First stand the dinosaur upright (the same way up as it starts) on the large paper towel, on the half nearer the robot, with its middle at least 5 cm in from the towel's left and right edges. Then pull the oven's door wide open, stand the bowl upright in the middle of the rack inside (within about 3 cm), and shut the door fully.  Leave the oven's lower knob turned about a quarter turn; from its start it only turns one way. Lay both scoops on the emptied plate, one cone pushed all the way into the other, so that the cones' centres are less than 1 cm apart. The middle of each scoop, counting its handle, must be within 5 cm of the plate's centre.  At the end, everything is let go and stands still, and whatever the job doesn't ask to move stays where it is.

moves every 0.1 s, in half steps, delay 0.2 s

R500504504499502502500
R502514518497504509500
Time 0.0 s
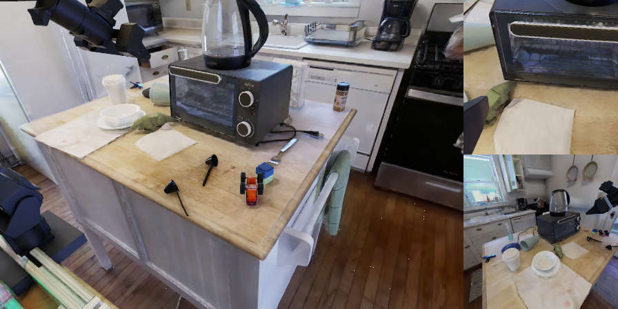C532 R441529417540561568586501449086

R501528537494510517500
R499544553489514524500
R497560565485520529500
R491574576481524529500
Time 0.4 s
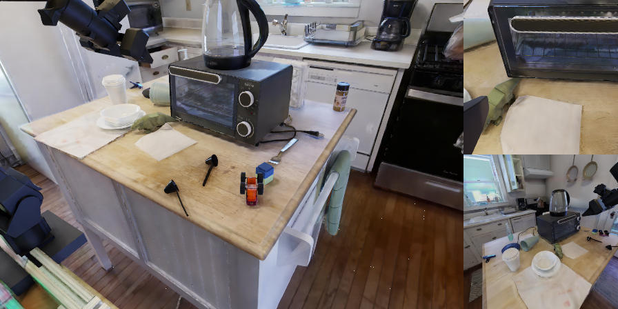C532 R441534424537568563583507444086

R483586579479526528500
R476594581478528526500
R470602576477530521500
R463606570477530515500
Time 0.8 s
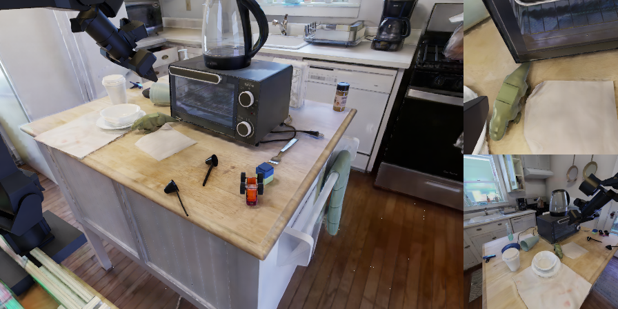C532 R438549437532581548571513431086

R461602560477528511500
R461594547480524508500
R467580537484520503500
R474562524489516502500
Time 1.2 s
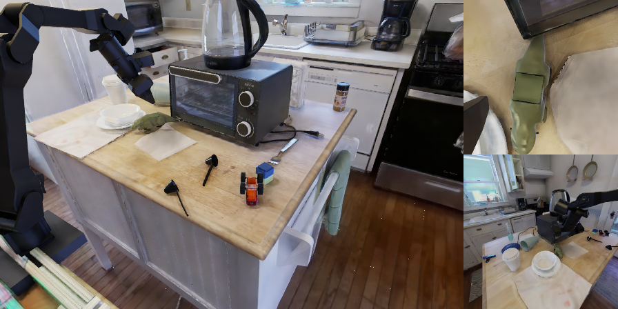C532 R430570450531591528555507417086

R486536514494510500500
R496514505
hold
hold
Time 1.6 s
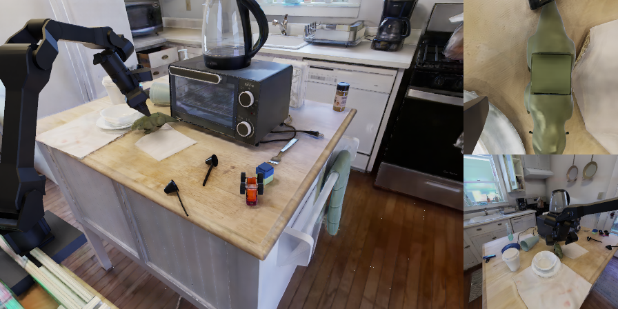C532 R425581454532593518547501412086

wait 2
R505510504500502500495
R507520505500502500495
R507526505500502500490
R507526505500502500490
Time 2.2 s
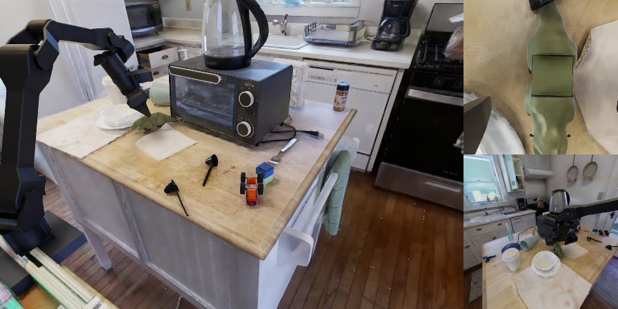C532 R425582454533593518547501412081

R509526505500502500490
R509526503
R509524503
R507526505
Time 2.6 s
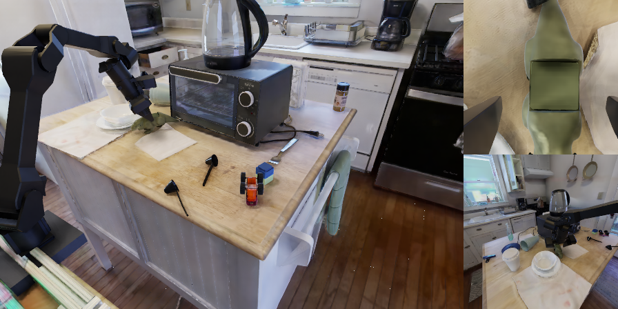C532 R427587455533593518546501411067

R509522505
R509520503
R506514502
R503508503
